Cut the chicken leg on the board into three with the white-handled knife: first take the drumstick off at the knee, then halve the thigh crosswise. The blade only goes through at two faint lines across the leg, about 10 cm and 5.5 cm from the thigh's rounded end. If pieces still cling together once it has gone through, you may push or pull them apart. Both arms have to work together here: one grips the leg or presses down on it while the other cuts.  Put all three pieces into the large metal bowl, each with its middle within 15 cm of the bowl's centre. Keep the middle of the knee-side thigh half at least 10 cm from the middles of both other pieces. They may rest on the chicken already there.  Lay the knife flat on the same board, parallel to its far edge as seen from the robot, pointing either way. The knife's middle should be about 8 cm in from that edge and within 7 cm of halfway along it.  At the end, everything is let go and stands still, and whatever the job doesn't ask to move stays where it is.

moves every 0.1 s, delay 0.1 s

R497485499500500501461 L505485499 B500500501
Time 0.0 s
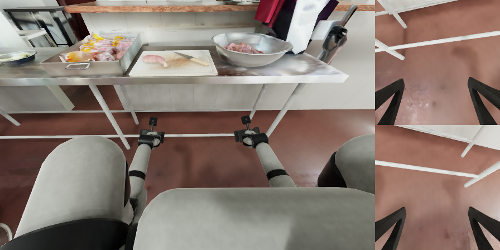C546 R587657384513567573597477504089e578603268 L447660383487568572598518500089e458604266

R494468499500500502461 L509471497500501499500
R493459499500499502475 L512462498501501498500
R493462497 L511466495
R494463497499499502500 L511470492498501498500
R494462497 L512469493
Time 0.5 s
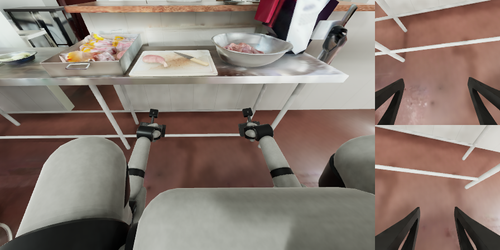C546 R582640383509569572598480506049e579603267 L452642382489569572599516500089e458604265

R496461498500500502500e498499503 L511467495e505501500
R495461498e497499505 L511466495500501499500e507501502
R493461498500500503500 L513465496500501497500
R492459500500499503500 L512465496
R493457501501499503500 L511463498500501498500
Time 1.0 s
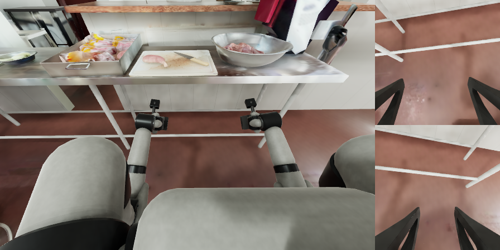C546 R580625380507570571598483507049e580603268 L457627380491570571599514499089e459604266

R492457500501500503500 L512462499
R492459499500500503500 L511462498500501498500
R491458500500500503500 L512462498
R492457500501500503500 L512462498501501498500
R491456500501499503500 L513462498
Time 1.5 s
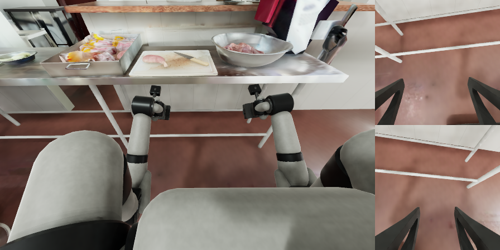C546 R577607379504572570599486508049e580599274 L463608378494571571599511497089e461601273

R492457499501499503500 L513463497500501498500
R499457499500501500500 L510461498
R499459498501500501500 L506461498502500498500
R500471498499501500500 L503474498499499499500
R499467498499501500500 L505472497
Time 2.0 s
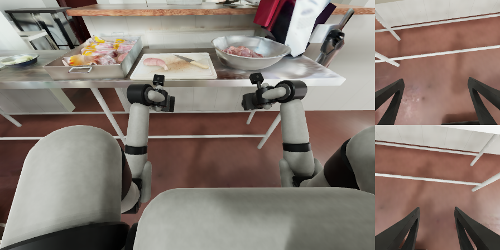C546 R573592374500571571599492508049e582593275 L471594376500569572600507493089e461596276

R496463497501498501500 L507469496501501498500
R496470497499500501500 L507477496498501499500
R497469498500500501500 L507474497499501499500
R498478497497502501500 L507482496497500499500
R494472497497501502500 L507476495
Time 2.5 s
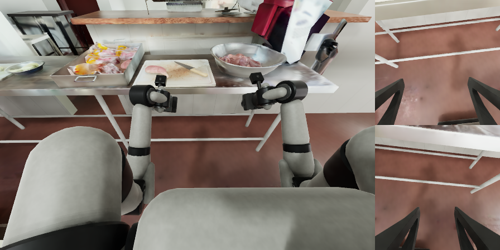C546 R569592373498570571599494509049e579593274 L472595374502569572600505493089e461596274

R494465497501499502500 L510469496501501498500
R495472497498501501500 L507475496498500499500
R494469497500499501500 L507473497499501499500
R496478496497501501500 L505483496497500500500
R495473497499499501500 L506476496497499499500
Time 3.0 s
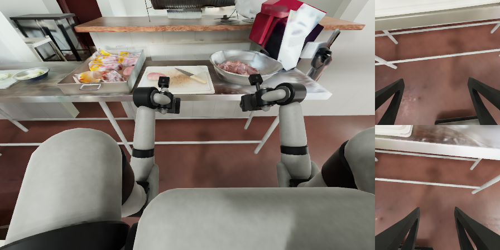C546 R569594377496570571600496509049e579595277 L477597378503569572600503492089e465599278

R494479497497500501500 L505483496
R493471497 L507475496
R491465497501498502500 L509467495499500499500
R494472497498501502500 L508475497
R494470498500500502500 L507474496498500499500
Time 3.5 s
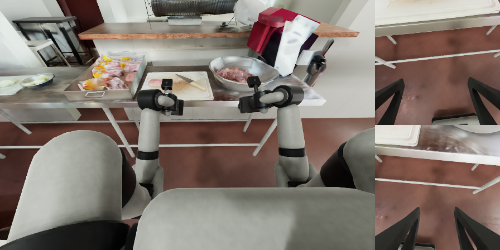C546 R567595377494570571599498511049e579595278 L481597377504570572600501493089e470599277

R495479497497501501500 L504484496
R493473497499499501500 L507475497
R493479497497500501500 L504483497
R497487498 L503490498
R497494499 L499500498
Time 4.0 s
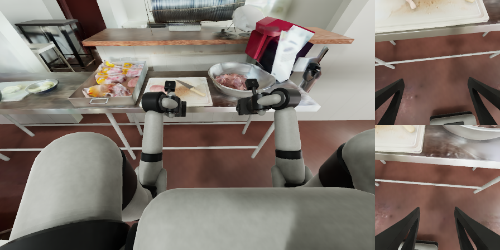C546 R567601374493571570600500510049e578602275 L486604375505570571600500493089e473604275

R499499499 L498503498
L498504498
L499503498
hold
hold
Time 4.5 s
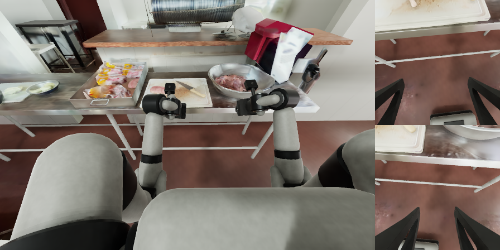C546 R567603374493572569600500510049e577602275 L485607375505571570600500493089e472605274

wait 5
R500498500
hold
hold
R500498500
hold
R500498500
hold
hold
R500498500
hold
hold
hold
hold
B505501501
B510502502
B515503502
B518504502
B519504502
B519504503
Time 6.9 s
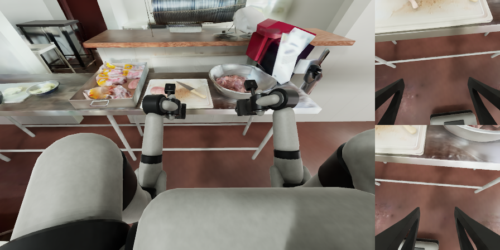C546 R564598378493572569600500510049e574596279 L482602378504571570600501493089e470600277

B518504503
B518504503
B518504503
B518504502
B519504502
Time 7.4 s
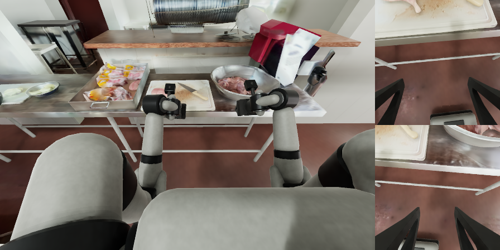C546 R564600375494572569600500509049e573599275 L482604376505571570600500493089e469602275

B519504502
B519504503
B519504503
B518504503
B518504503
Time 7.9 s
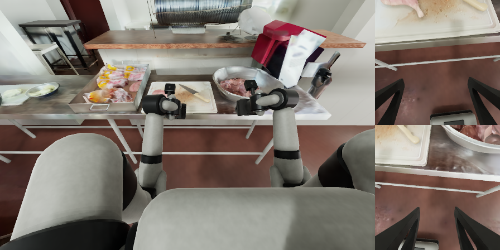C546 R567601375493572569600500510049e577600275 L485605375505571570600500493089e472603274

B518505503
B519505502
B519505502
B519504502
B519504503
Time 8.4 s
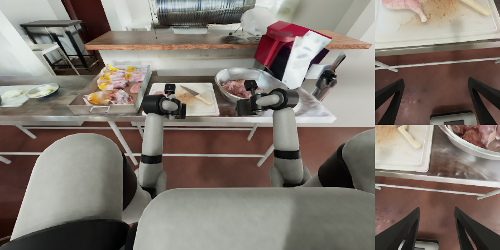C545 R563601377492572569599500511049e574600278 L481605377504571570600500494089e470603276

B518504503
B518504503
B518504502
B519504502
B519504503
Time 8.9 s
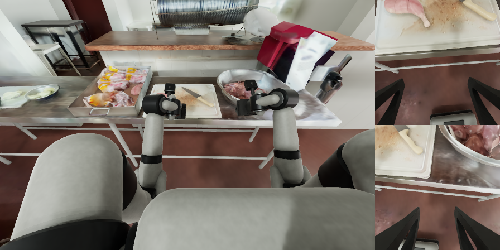C546 R561602374494572569600500508049e570600275 L479605376506571570600500492089e465604276

B519504503
B519504503
B518504503
B518504502
B518504502
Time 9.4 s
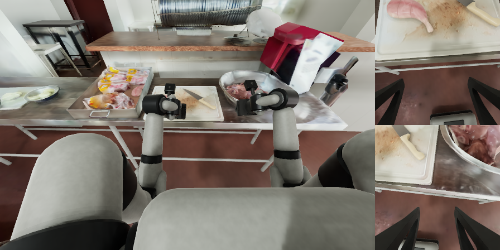C546 R561603372494572569600500508049e570601272 L479606373506571570600500492089e465604273

B519505502
B519505503
B519505503
B519504503
B518504503
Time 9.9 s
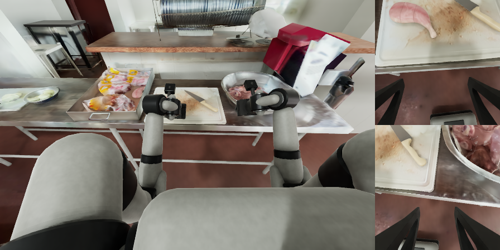C546 R563602375494572569600500509049e572601276 L481606376505571570600500492089e468604275

B518504502
B518504502
B519504503
B519504503
B519504503
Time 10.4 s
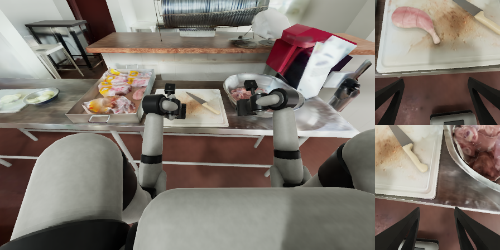C546 R564604374494572569600500509049e573602274 L482608375505571570600500492089e468606274

B519504502
B518504502
B518504502
B518504503
B519504503
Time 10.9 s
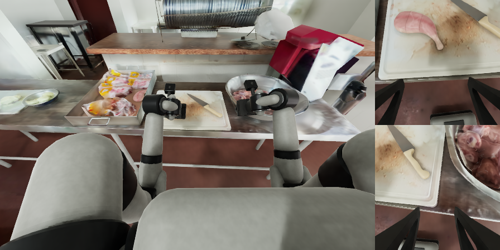C546 R565601375492572569599500512049e577599276 L483604374503571570600500495089e473603273

B519504503
B519504502
B519505502
B518505503
B518505503
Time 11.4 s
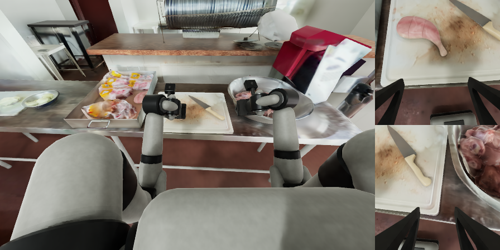C546 R564602376493572569599500510049e575601277 L482606376504571570600500494089e470604275

B518504503
B519504502
B519504502
B519504502
B519504503
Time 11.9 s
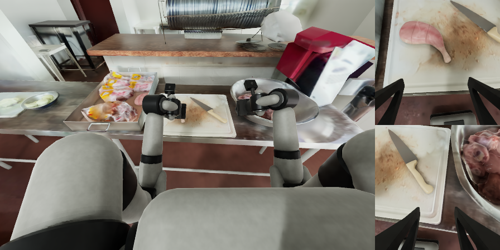C547 R567603372493572569599500511049e578602273 L486607372504571570600500494089e474605271

B518504503
B518504503
B518504503
B519504503
B519504503
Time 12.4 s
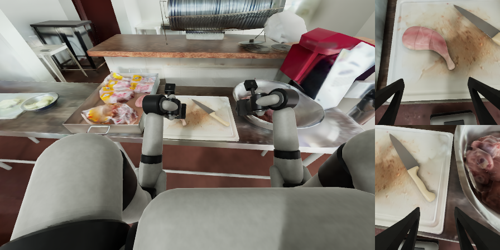C546 R566601375493572569600500510049e576599276 L484604376504571570600500493089e471602275

B519504502
B519504502
B519504502
B518504503
B518505503
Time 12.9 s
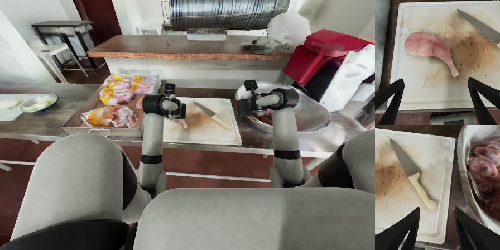C546 R568605373493572569600500510049e578603274 L486608374505571570600500493089e473606273

B518505503
B518504502
B519504502
B519504503
B519504503
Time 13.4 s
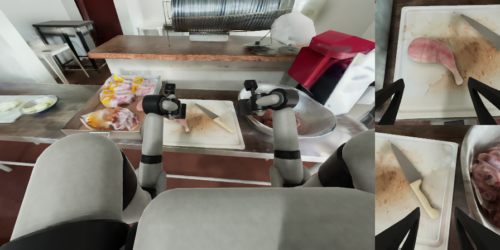C546 R562602374493572569600500510049e573601275 L481606375505571570600500493089e468604274

B519504503
B519504502
B518504502
B518504502
B518504503
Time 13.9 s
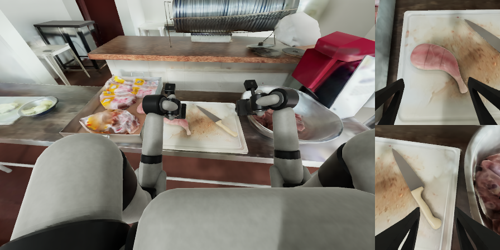C546 R560597373493572569600500510049e570596274 L478601373504571570600500493089e465599272

B519504503
B519504503
B519504502
B519504502
B518505502
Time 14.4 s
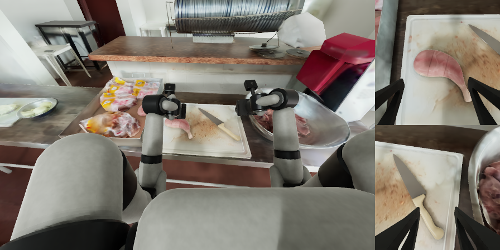C546 R562601376493572569600500510049e573600277 L480605376504571570600500493089e468603275

B518505503
B518505503
B519504503
B519504502
B519504502
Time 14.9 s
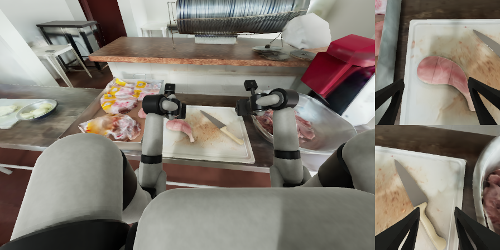C546 R563600375493572569599500510049e573598276 L481604375504571570600500494089e469602274

B519504502
B519504503
B514503502
B509502501
hold
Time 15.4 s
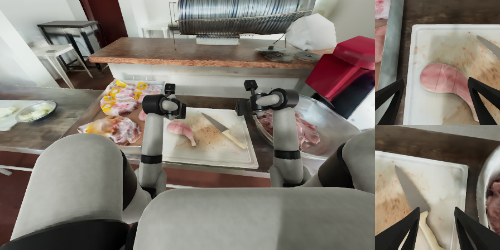C546 R562603377493572569600500510049e573601277 L481606377505571570600500493089e468604276

hold
hold
hold
R497510495497493499500 L502502500498508501500
R493521490494486499500 L504506500496516502500
R493529487492483498500 L502506501495519504500
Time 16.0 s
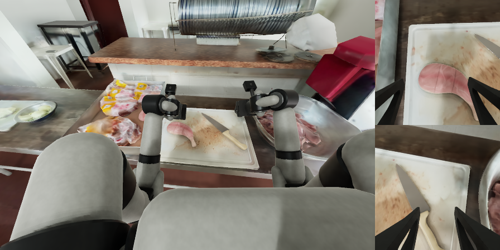C546 R564603373490574567599500515049e579599274 L485606374510572569599500486089e466601274

R495529487492484497500 L501506501495519505500
R494529487492483497500 L502505502496519504500
R495527488492483497500 L502505501495519504500
R497525488493484496500e534469500 L500505501495518505500
R498524488493484495500 L500504502496518505500
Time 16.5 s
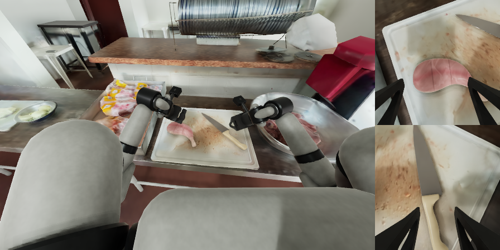C546 R559620366475583550590501544049e597589270 L488611374527579555588503453089e444589278

R498525488493484495500 L500504502496518505500
R499524490494484495500 L498504502496518505500
R502512496497491497500 L499503503497518505500
R505500500 L497503504498518506500
R504495503 L499503503498518505500
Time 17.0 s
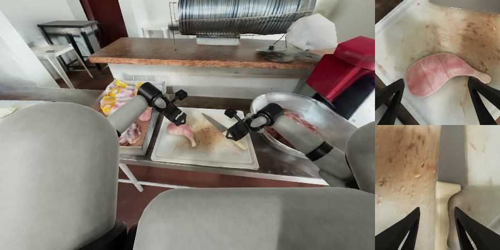C546 R555632360470589534577501563049e606578272 L491616373538585537566502425089e432569284

R504496502 L499502503498518505500
R504496502 L500503504499518506500
R503496502 L501503504499518506500
R502496502e503492502 L503504503499518505500
R501497501e503492502 L505504503499518505500
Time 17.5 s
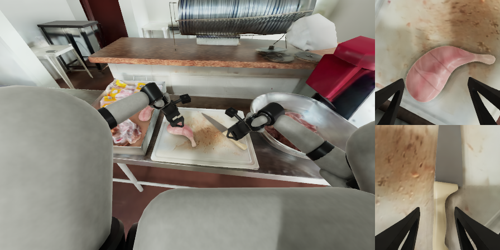C546 R556631360470589535577501563049e607577273 L492620373540590520538504407089e431557289

R503499501 L505505502499519506500
R500502498 L505505502499519506500
R498502498 L506505502500518505500
L506506502500518505500
L505507501500519506500
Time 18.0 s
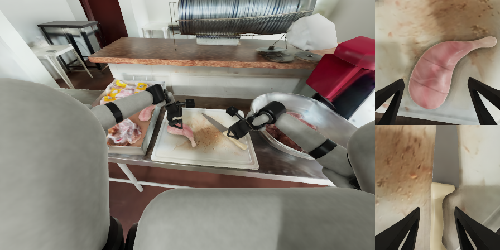C546 R557630361470589535577501563049e607576273 L494624373535594505505504400089e436553294

L505506501500519506500
L506505502500517505500
L506505502500515504500
L505504501500512504500
L504504500500512504500
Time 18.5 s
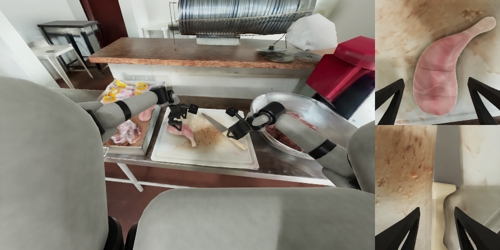C546 R557631361470589535577501563049e607576273 L495629374526596496475503403089e442553298

Re502493502 L504504500500513504500
Re502493502 L504504501500512504500
R503497501 L503501501500507502500
R503497501 L503498501
R502499500 L500497501
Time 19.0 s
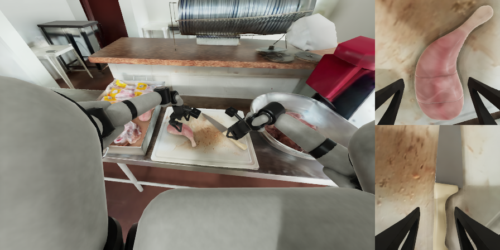C546 R556631360470589535577502563049e608575273 L497631373520598492458501409089e446554300

L500497501
R500498500 L500497501
R500498501 L500497501
L500498501
hold
hold
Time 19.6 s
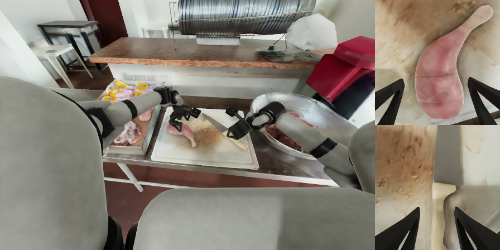C546 R557631361470589535577501563049e608574273 L497631373520598492458501409089e446554300

hold
R500501500 L500501500
R500504501 L501503499501501501500
R500506501 L502505498
R499507500 L503507497
R497506501 L503505498
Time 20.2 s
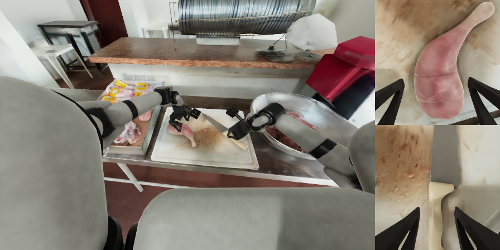C546 R558632361471589535578501563049e608575273 L497632373519598492457501410089e446554300

R497506501 L502503497
R495506500 L501505498
R494506499 L501508499
R494505498 L501508499
R494506498 L501508498
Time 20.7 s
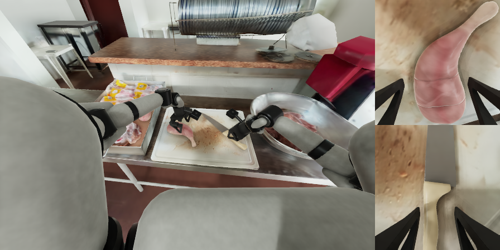C546 R559635362472589536578499562049e607575274 L497634373518598492457501410089e447555301

R494507498 L502507499
R494506497 L501505500
R494505497 L501505500
R494506497 L501506500
R494507497 L502507500
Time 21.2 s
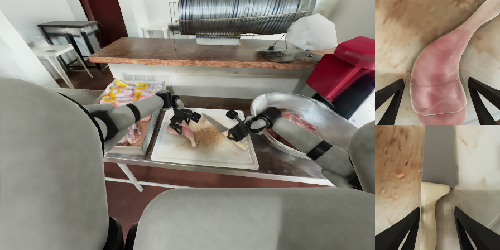C546 R559637363473589537578498562049e607575274 L497637373518598492457500410089e448556301

R493508497 L502506500
R493509496 L502506501
R493509496 L501505501
R494508496 L501506500
R500500500500500500500 L500500500500500500500
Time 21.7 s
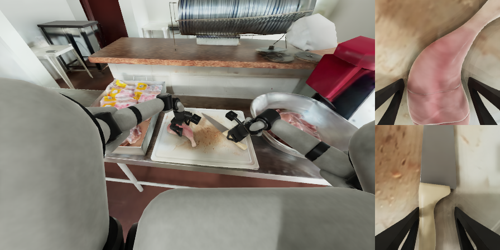C546 R559639364472588538578498562049e606576274 L497640372518598492457500410089e449558301

R500500500 L500500500
hold
R498501499
R499500499
R499498499
R499498499500500500460 L501499501500500500474
R498499499500500500460 L500499500500500500474
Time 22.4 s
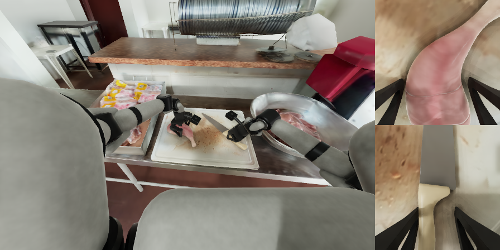C546 R559639364472588538578498562042e606576274 L497641372518598492457500410083e449558301

R498499498499499501465 L500499500500500499486
R497499498499499501478 L500499500500500500488
R498499499500500500478 L500499500500500500489
R498499499500500500478 L500499500500500500489
hold
R498500498
R499499499
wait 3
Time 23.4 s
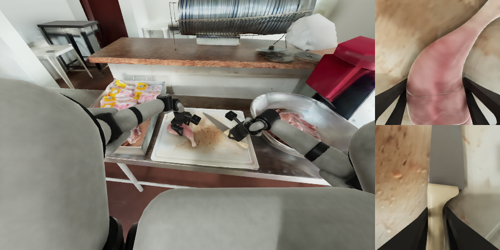C546 R559639364472588537578498562023e607576273 L497641372518598492457500410074e449558301

R503485495498501505490 L504493502500497500490
R506472491496502510490 L508488504500493500490
R512464492496502510490 L510486506500493500490
R515461496497503510490 L515487507500492499490
R510461494496503513490 L517490509501489499490
R509469495496502510490 L517492508501491499490
